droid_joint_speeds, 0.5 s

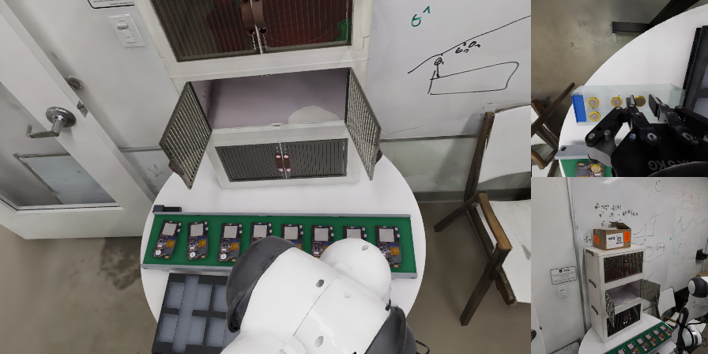R joints -32 54 1 -128 -9 181 -26, 398 -215 54, -1 1 -100, -6 100 1, 30. Camera 166 -185 1166, 50 20 -84, 14 -98 -15

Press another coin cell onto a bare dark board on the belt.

[0.00, 0.00, 0.00, 0.00, 0.00, 0.00, 0.00, 0.66]
